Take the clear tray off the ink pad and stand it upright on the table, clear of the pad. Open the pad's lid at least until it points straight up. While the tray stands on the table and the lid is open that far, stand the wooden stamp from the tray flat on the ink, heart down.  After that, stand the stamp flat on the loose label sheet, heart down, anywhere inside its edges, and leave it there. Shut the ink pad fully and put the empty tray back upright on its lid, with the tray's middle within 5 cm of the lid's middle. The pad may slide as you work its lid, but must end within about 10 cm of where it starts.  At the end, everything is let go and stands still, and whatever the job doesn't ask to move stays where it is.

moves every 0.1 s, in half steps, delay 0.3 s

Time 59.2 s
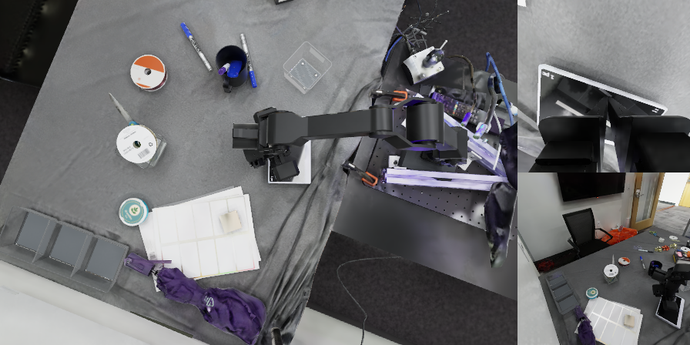C587 R513710277500600501466500594000

hold
R500482500
R499464502
R505456513502496504514
R515462528503492502506
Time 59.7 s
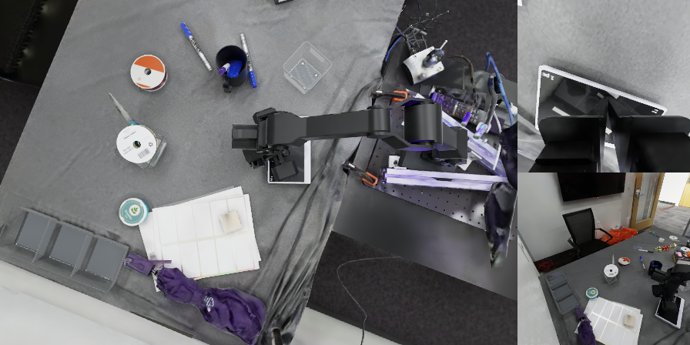C587 R513709277500600501466499594000

R533464560506484502508
R546460587508476503500
R557456602508472503514
R558452608507470505506
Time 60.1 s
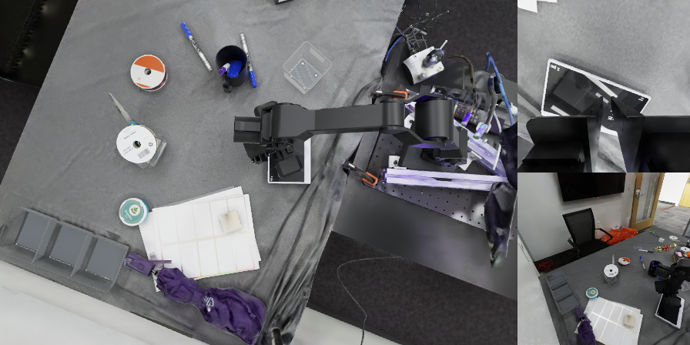C587 R516701282499600502461498592001

R558450608508468506512
R560452609509468504507
R561466593508470503511
R566480584509472501506
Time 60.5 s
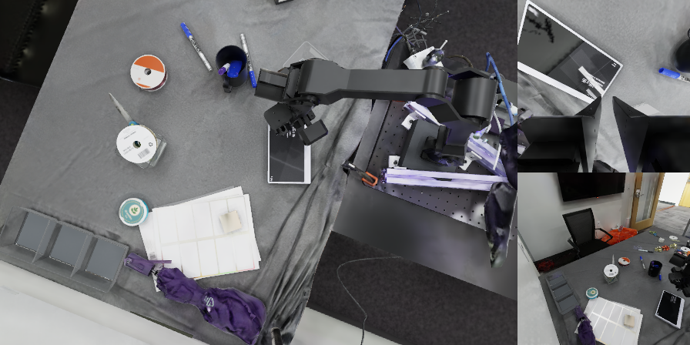C587 R527691304494600505443492582018

R555492561506478502508
R540498541504484501500
R524500525503490500500
R516500516502494501500
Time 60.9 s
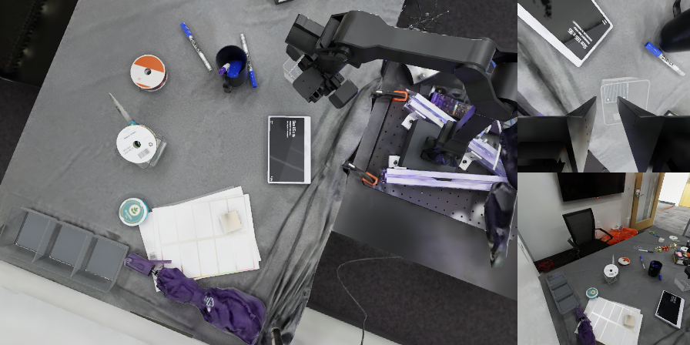C587 R539686321491599509428487569030

R505500506
hold
hold
hold
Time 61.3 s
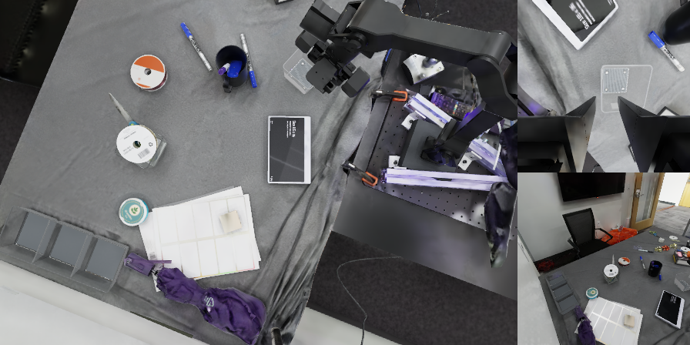C587 R542686325490599509426486565031

R500514500
R500530500
R499550502
R499560502
R500554500
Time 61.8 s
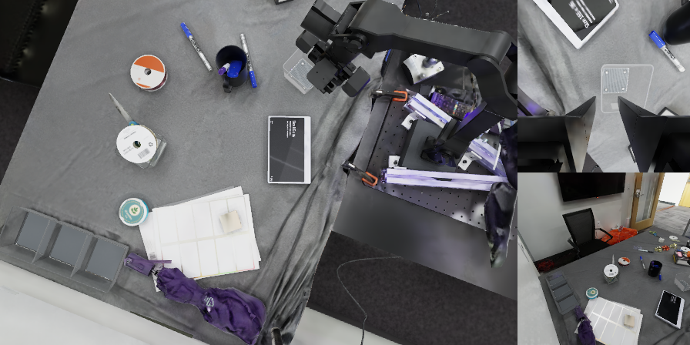C587 R542689325489599509426486565031

R498538499
R500524500
R500518500
R500510500500500500468
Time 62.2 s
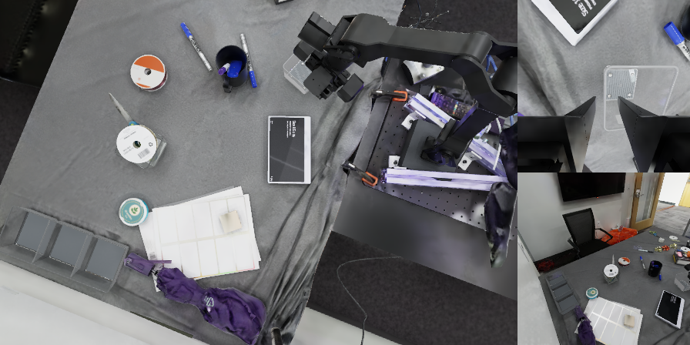C587 R542699325489599509426486565031

R502504501500500500468
R499500502500500500482
hold
hold
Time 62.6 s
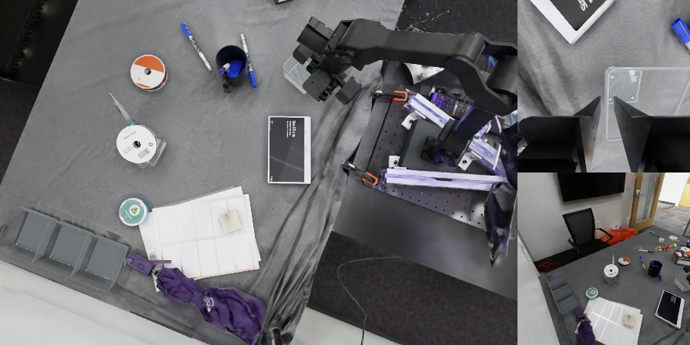C587 R542701325489599509426486565000

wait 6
R501480498
R501458498
R500452493
R497456483
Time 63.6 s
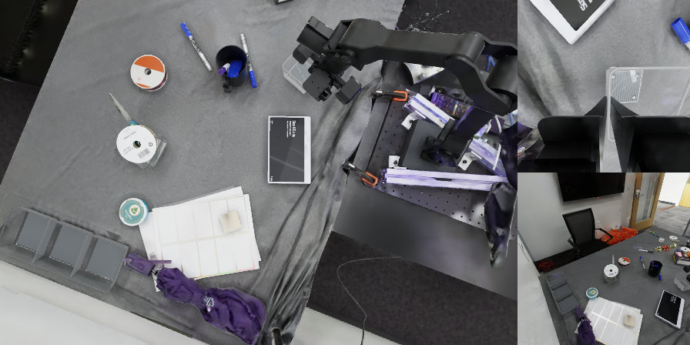C587 R542700325489599509426486565000

R491474454
R487488432
R483498400
R477500380
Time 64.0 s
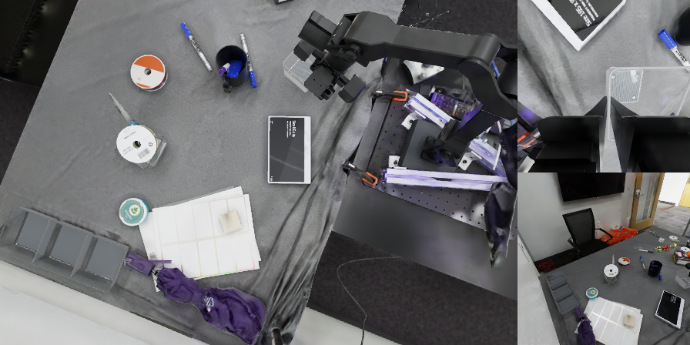C587 R541692321489599509425486565000

R477500368499500502500
R477500370
R477500373
R477498378
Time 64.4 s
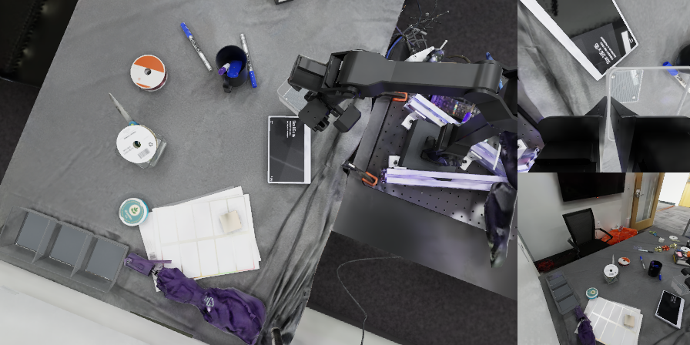C587 R537692298489599509425486565000

R481502406498502499500
R486506431
R493520465
R496530485
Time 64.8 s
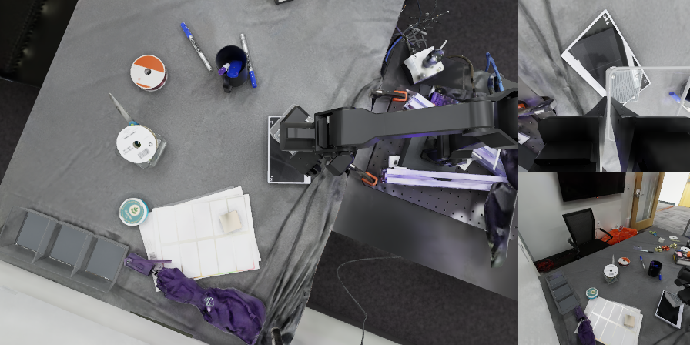C587 R533692274489599509426486566000

R500530500
R500522500
R499512502
R500504500
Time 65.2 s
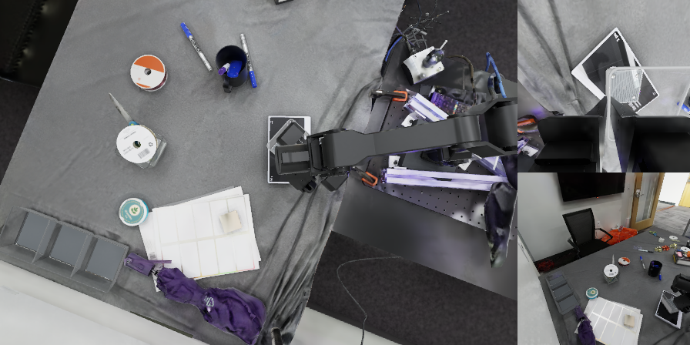C587 R532696270490599509426487566000

hold
hold
R502502501500500500533
R500502500500500500533
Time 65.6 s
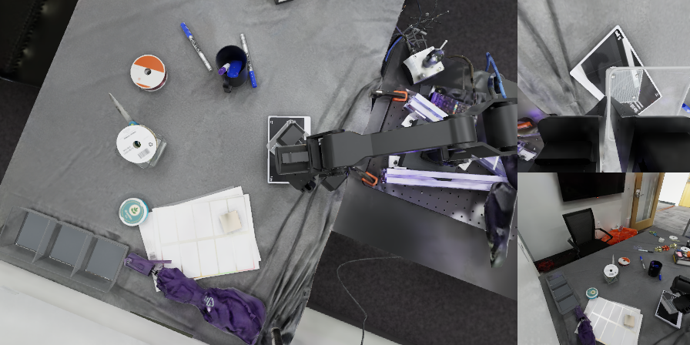C587 R532697270490599509426486566000

R500502500500500500526
hold
hold
hold
hold
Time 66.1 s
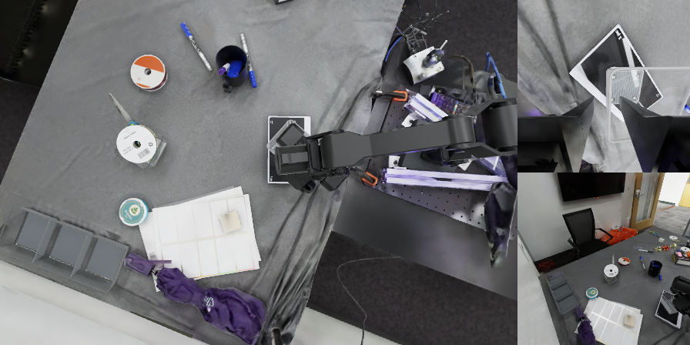C587 R532698270490599509426486566035

hold
R500478500
R502456501
R504438501
R507436500500498503500
R523446502499500512516
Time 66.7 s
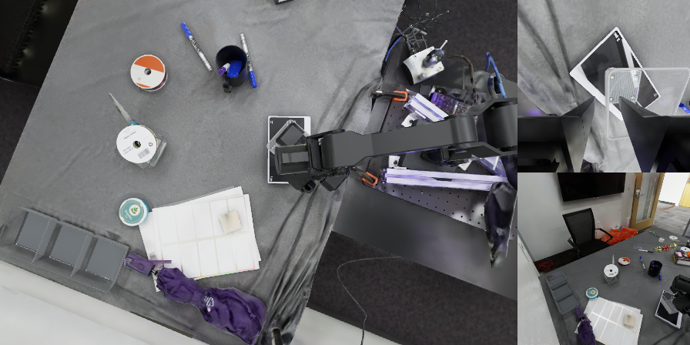C587 R532694270489599509426486566034

R538460502499500519516
R554466504498500523528
R558462505499500526516
R551466504498500523522
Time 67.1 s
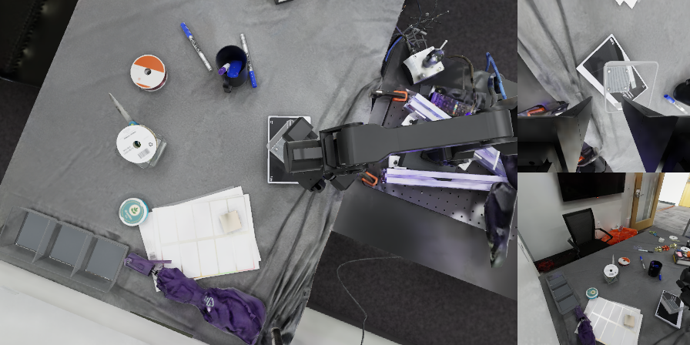C587 R536683270483598509427482566054

R543472501497500518509
R529480501499500512511
R520490502500500507500
R509494501
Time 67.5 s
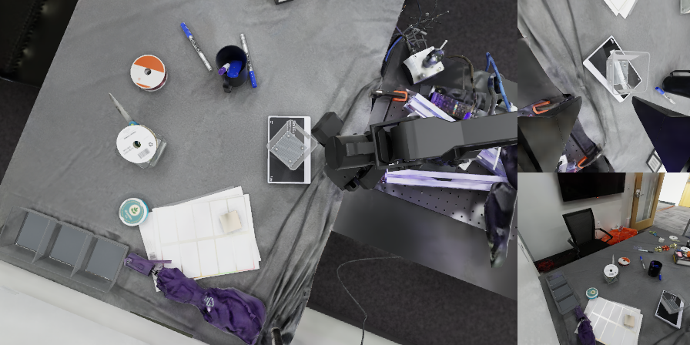C587 R546676271467594507431471566084

hold
hold
hold
hold
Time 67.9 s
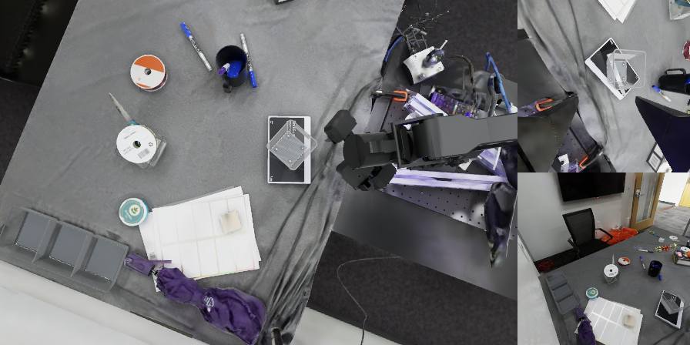C587 R549675271464593507432469566084

hold
hold
hold
hold
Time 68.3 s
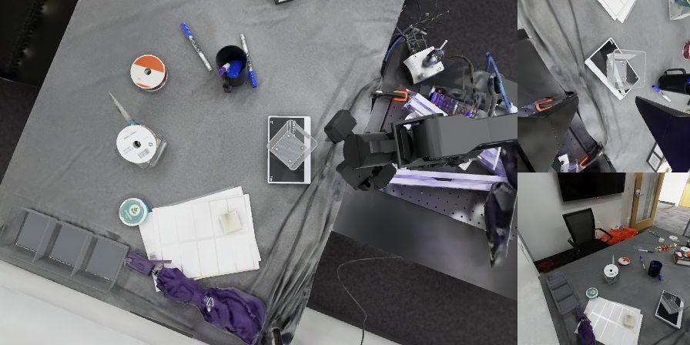C587 R549675271464593507432469566084

hold
hold
hold
hold
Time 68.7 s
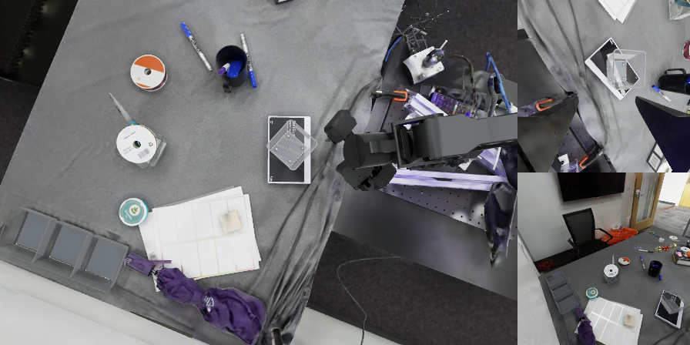C587 R549675271464593507432469566084

hold
hold
hold
hold
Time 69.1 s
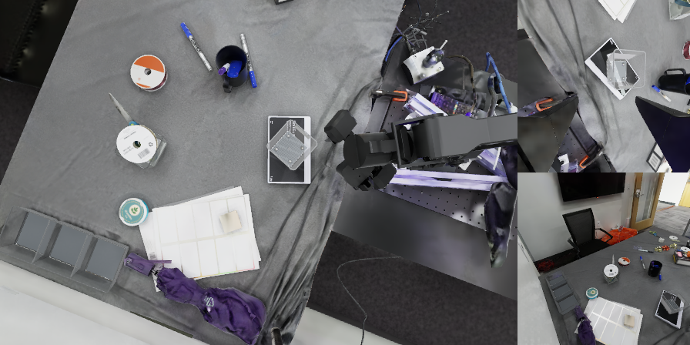C587 R549675271464593507432469566084

done
